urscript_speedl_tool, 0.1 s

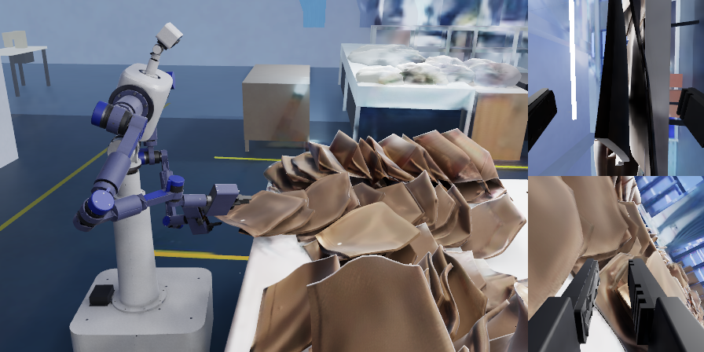R -63 719 1712, 89 16 42, 37 -80 -47, 16. L -213 927 2020, 86 -29 -43, 31 95 -2, 69. Base. Camera 923, 0 34 94, 100 0 0

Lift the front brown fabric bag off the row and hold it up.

speedl(in_tool([0.008, -0.040, -0.017, -0.11, 0.05, -0.28]), a=5) # right
rq_move(201) # right
speedl(in_tool([0.005, 0.001, 0.050, 0.00, 0.00, 0.00]), a=5) # left
rq_move(45) # left
set_base([0.000, 0.000, 0.00])
